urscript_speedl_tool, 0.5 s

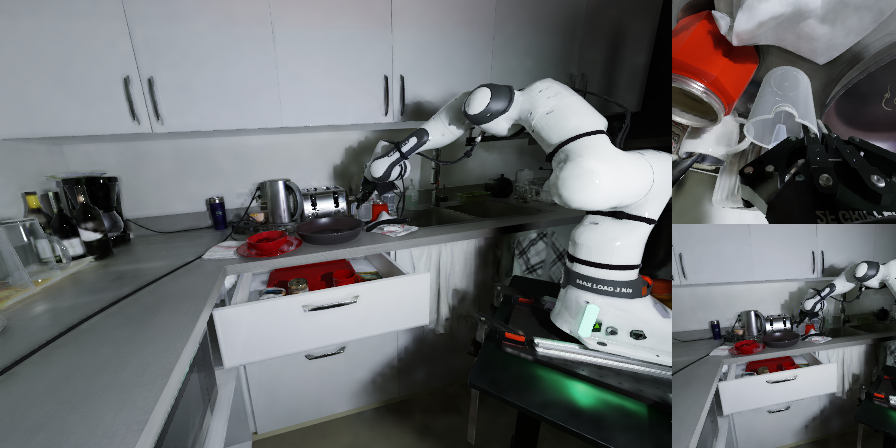R 95 230 1233, -38 84 38, -63 7 -78, 7. Camera 338, -2 24 97, 100 7 0

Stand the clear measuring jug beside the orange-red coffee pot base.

speedl(in_tool([0.000, 0.000, 0.000, -0.01, -0.01, 0.00]), a=5)
rq_move(255)
